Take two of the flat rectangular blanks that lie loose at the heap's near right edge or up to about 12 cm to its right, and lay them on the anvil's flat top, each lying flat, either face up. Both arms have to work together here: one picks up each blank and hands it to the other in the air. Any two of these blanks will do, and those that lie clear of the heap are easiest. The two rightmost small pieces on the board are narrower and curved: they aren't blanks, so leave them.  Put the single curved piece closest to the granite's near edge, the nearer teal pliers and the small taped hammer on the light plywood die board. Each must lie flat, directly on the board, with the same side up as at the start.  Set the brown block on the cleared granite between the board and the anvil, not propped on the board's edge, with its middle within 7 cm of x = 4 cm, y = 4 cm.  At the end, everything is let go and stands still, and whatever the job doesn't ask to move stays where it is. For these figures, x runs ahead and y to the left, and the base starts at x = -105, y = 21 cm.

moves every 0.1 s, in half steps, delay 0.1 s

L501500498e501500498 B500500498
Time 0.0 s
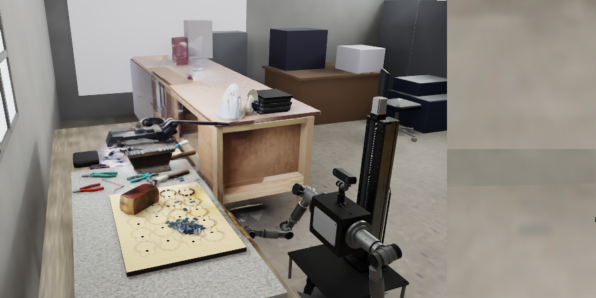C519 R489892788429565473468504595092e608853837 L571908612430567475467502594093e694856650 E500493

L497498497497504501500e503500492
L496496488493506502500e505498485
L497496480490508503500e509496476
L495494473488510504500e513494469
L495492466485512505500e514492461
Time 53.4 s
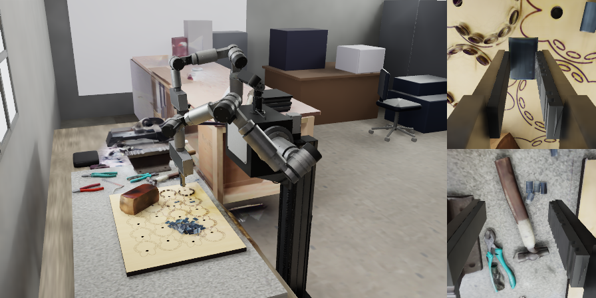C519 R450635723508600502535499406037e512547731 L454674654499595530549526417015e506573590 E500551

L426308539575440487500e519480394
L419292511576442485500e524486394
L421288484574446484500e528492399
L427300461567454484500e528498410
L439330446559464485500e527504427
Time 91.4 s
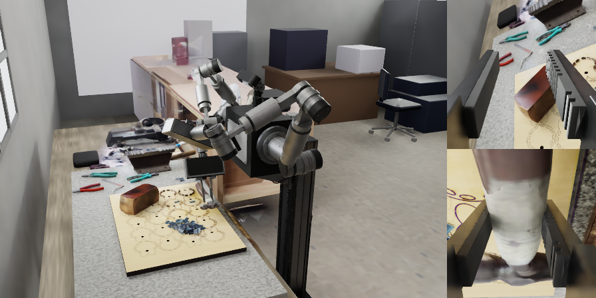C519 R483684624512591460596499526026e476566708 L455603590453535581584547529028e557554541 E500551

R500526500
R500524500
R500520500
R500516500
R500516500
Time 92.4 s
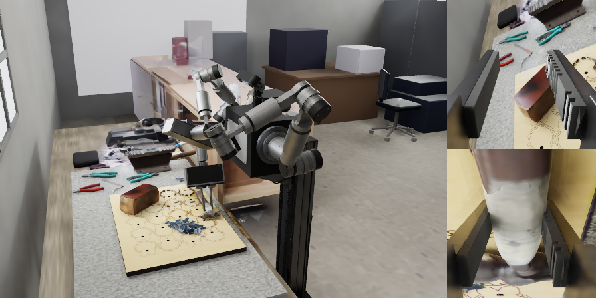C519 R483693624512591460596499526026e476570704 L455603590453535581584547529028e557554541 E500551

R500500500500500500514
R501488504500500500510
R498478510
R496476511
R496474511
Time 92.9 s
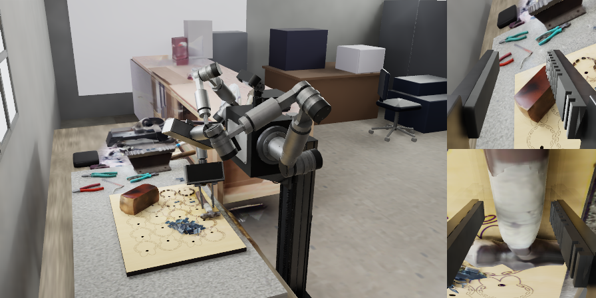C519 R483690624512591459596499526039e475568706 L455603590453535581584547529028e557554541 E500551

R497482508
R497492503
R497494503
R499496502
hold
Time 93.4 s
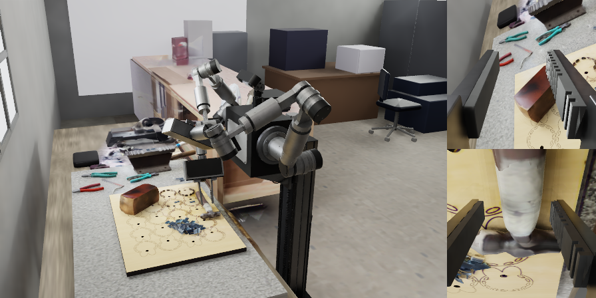C519 R482687626512591459596499526039e474566709 L455603590453535581584547529028e557554541 E500551

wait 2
R487500519503500503500e495494509
R460496569511496510500e497476533
R432490631519490518500e500454564
R417482683527488520500e508442590
R427474718532488518500e517438611
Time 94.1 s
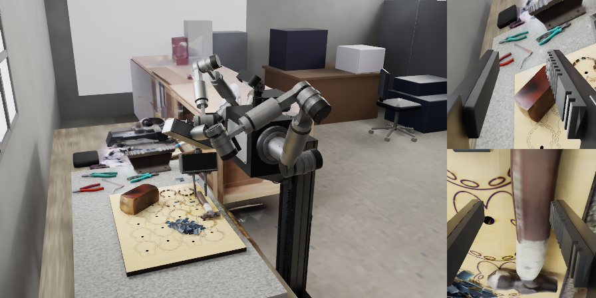C519 R473685647505595470594505533039e475560719 L455603590453535581584547529028e557554541 E500551

R452472732531486513500e526442622
R480474725530486506500e532454624
R505480698525486501500e532468612
R518486649518488498500e529480589
R516492586510494497500e519490554
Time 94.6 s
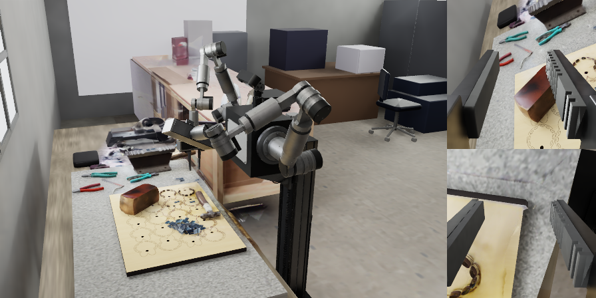C519 R466680705500600498588501547039e481547747 L455603590453535581584547529028e557554541 E500552

R504498531e505498521
R498500506
hold
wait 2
R500512500
R500524500
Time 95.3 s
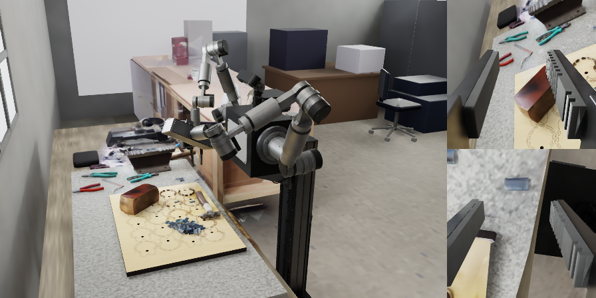C519 R467680712501600501587499549039e483546753 L455603590453535581584547529028e557554541 E500552

R499528502
R499526502
R500524500
R500522500
R500520500
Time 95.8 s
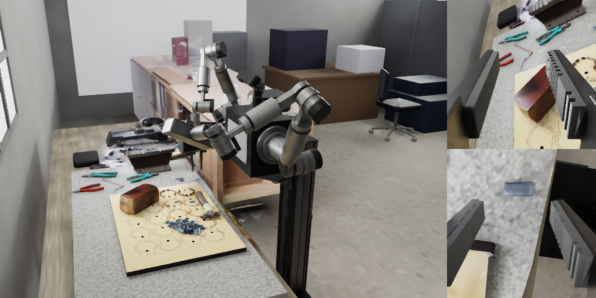C519 R467686712501600500587499549039e481547746 L455603590453535581584547529028e557554541 E500551

R500518500
R500516500
R499514502
R499514502500498500500
R500512500
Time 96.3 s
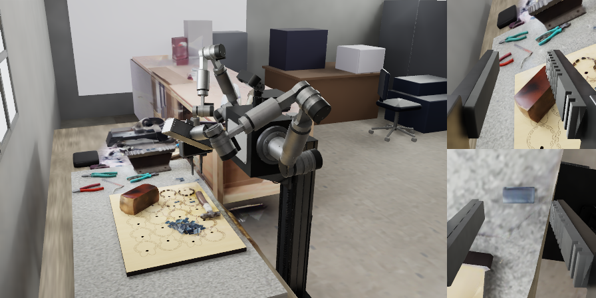C519 R467691712501600500587499549039e480549740 L455603590453535581584547529028e557554541 E500551

R500510500
R500510500e506504479
R500510500e507502479
R500508500
R500508500
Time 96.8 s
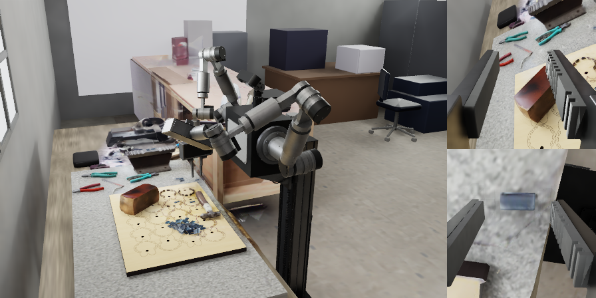C519 R467694712501600501587499549039e480550735 L455603590453535581584547529028e557554541 E500551

R500508500
R499508502
R499508502
R500508500
R500508500
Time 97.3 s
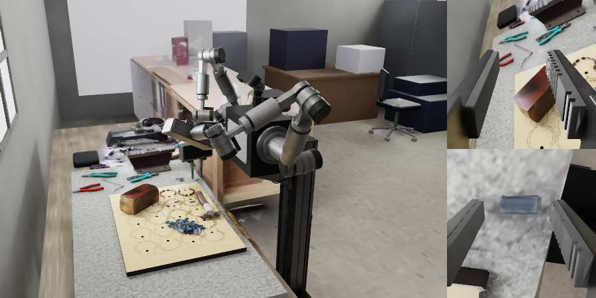C519 R467696712501600500587499549039e480551732 L455603590453535581584547529028e557554541 E500551

R500508500
R500508500
R500504500
hold
hold
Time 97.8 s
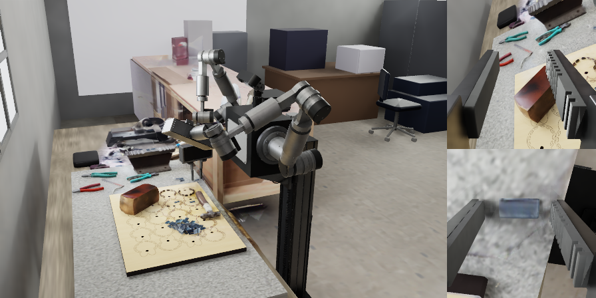C519 R467698712501600500587499549039e479552729 L455603590453535581584547529028e557554541 E500551

hold
R500502500
R500504500
R502506501
R500506500
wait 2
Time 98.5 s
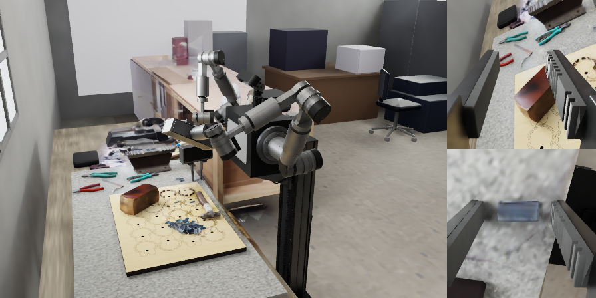C519 R467699712501600500587499549039e479553728 L455603590453535581584547529028e557554541 E500551

R500500500500498500494
R500502500500498500494
R500502500500500500488
R501500503500500500488
R504496506502500501488e508496501
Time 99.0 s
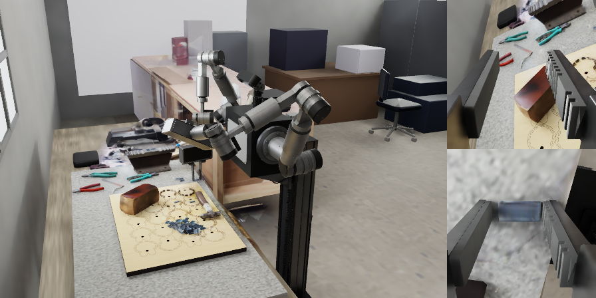C519 R466699712501600500587499550027e479553728 L455603590453535581584547529028e557554541 E500551

R502494501500500500488
R500486500500498500488
R500476500500500500494
R499472497500500500494
R498472499500500500494
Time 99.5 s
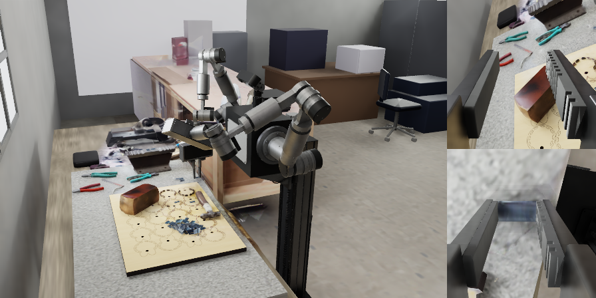C519 R467696713501600501587499549022e480551732 L455603590453535581584547529028e557554541 E500552

R500472500500500500504
R501474498
R500486500
hold
hold
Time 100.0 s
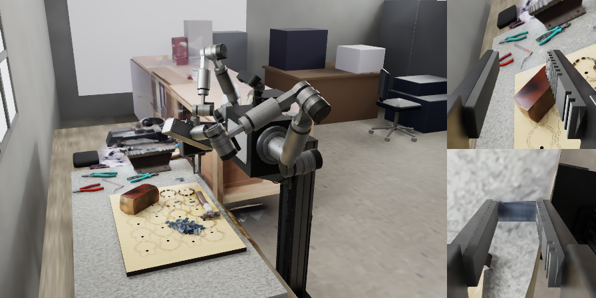C519 R467690713501600501587499549022e482548740 L455603590453535581584547529028e557554541 E500552

hold
R493500485499508502500e502502488
R478500449501532503500e502510458
R468500412501554503500e502518429
R473502391500562500500e504526417
R488504396499556497500e506528424
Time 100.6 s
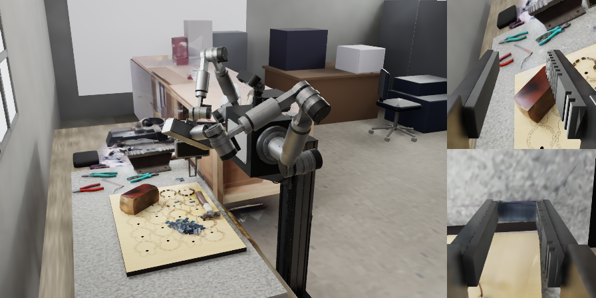C519 R462689699500600501598500521022e482550732 L455603590453535581584547528028e556554541 E500552

R500506430499536497500e505520451
R503504474500512500500e502508482
hold
hold
hold
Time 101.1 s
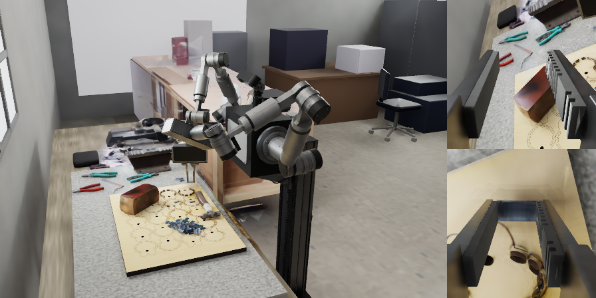C519 R461690686501600500600499499022e483554722 L455603590453535581584547528028e557554541 E500552

hold
R499506502500500500490
R501514503
R501518503
R502516501
R500508500
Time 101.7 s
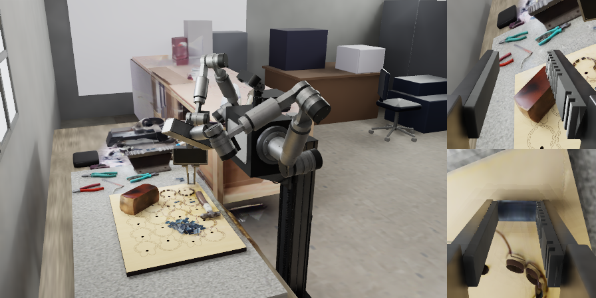C519 R462692687501600500600499499022e483555720 L455603590453535581584547528028e557554541 E500551

hold
hold
R500500500500500500514
R500500500500500500513
R500488500500500500507
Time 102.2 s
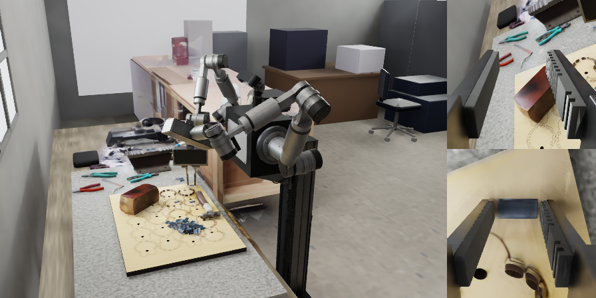C519 R462694687501600500600499499031e483556720 L455603590453535581584547528028e557554541 E500552

R500476500
R500474500
R500474500500500500540
R500472500500500500540
R500482500500500500540
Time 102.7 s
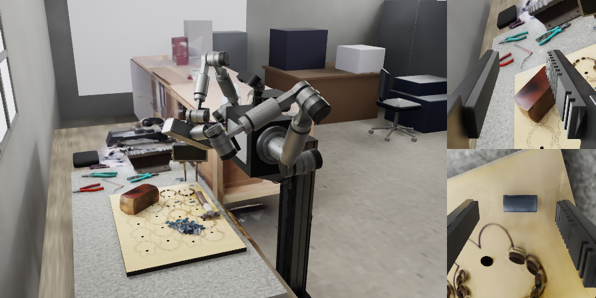C519 R462688687501600501600499499051e484553723 L455603590453535581584547528028e557554541 E500552

R500494500500500500534
R500498500500500500521
R501500498500500500508
hold
hold
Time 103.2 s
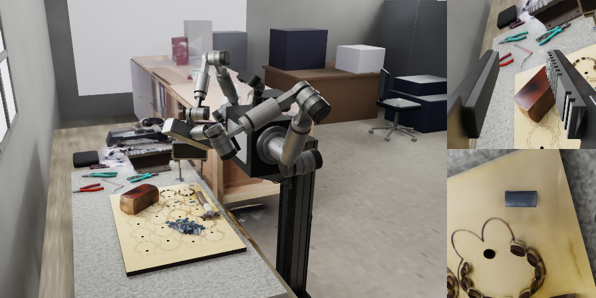C519 R461686687501600501600499499092e484553725 L455603590453535581584547528028e557554541 E500552

hold
R493496491498502499500e495500502
R476488466493508502500e487504500
R458478434488514504500e480506497
R438466412485522505500e470512494
R421456401481528506500e464514493
R407448399479530505500e462518493
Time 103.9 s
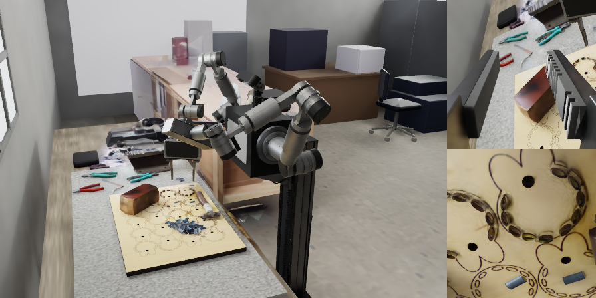C519 R451680671497599490599501485092e479555724 L455603590453535581584547528028e557554541 E500551

R399442402479532505500e461520490
R397440414479534505500e462520493
R402442431480532503500e466518494
R414450450484528503500e472516496
R434462466489522502500e478514496
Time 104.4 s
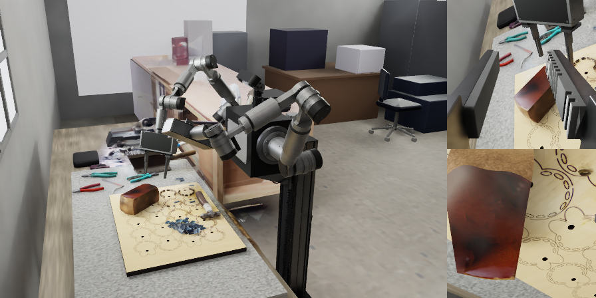C519 R424664648487596473590500456092e470559722 L455603590453535581584547528028e557554541 E500551

R462478482493512502500e488508498
R485492495e496502501
hold
hold
hold
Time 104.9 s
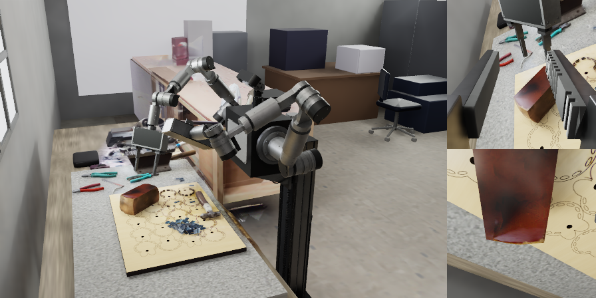C519 R416660644484594470586498449092e467561721 L455603590453535581584547528028e557554541 E500551

hold
R499512496
R496522492
R494526494
R494526494
R494526492
R496526492
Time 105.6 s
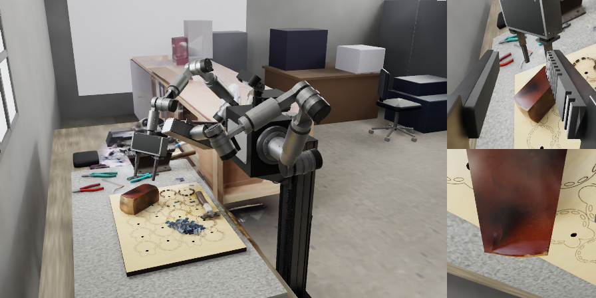C519 R415666643484594471586498448092e465564719 L455603590453535581584547528028e557554541 E500551

R497516497
R498516495
R496522492
R494526492
R494526494
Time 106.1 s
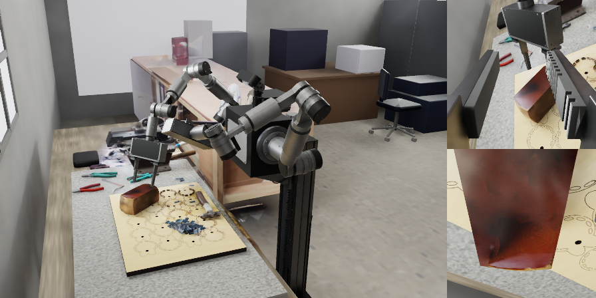C519 R414672642484594471586498448092e463567717 L455603590453535581584547528028e557554541 E500551

R496526494
R496524492
R498516495
R498516495
R494522494
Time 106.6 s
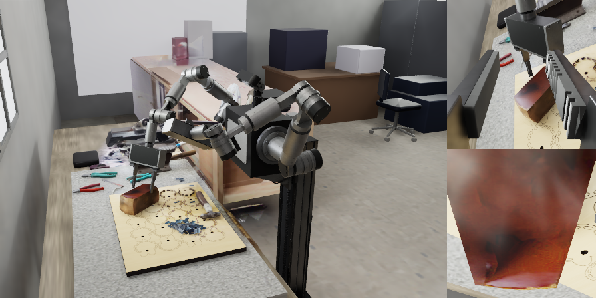C519 R413678640484594471586498448092e461570714 L455603590453535581584547528028e557554541 E500551

R494524494
R496522492
R498520495
R498518495
R498516495
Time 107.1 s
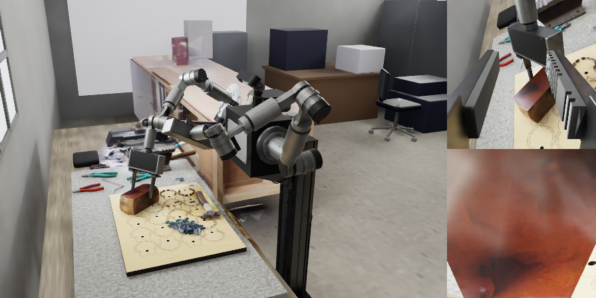C519 R412683638484594471586498448092e459574711 L455603590453535581584547528028e557554541 E500551

R497514497
R497512497
R498512495
R498510495
R499506497
